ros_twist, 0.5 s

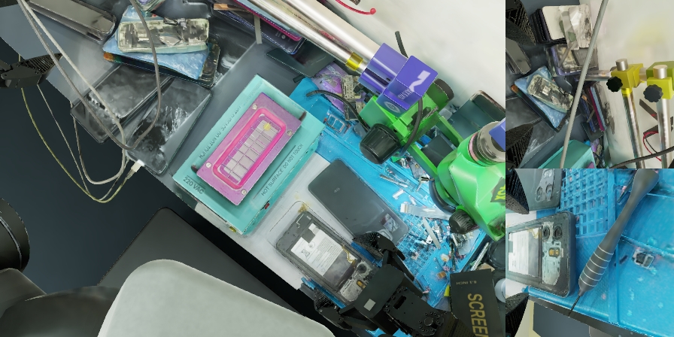R 266 -71 7, 1 61 -79, -100 1 0, 92. L 268 450 186, 76 -30 -58, -37 -93 0, 92. Camera 172 15 1073, 12 10 -99, 62 -79 0

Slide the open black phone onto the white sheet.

right_twist: {linear: {x: 0.001, y: -0.001, z: -0.001}, angular: {x: 0.01, y: 0.00, z: 0.00}}
right_gripper: {position: 0.071}
left_twist: {linear: {x: 0.000, y: 0.000, z: 0.000}, angular: {x: 0.00, y: 0.00, z: 0.00}}
left_gripper: {position: 0.092}
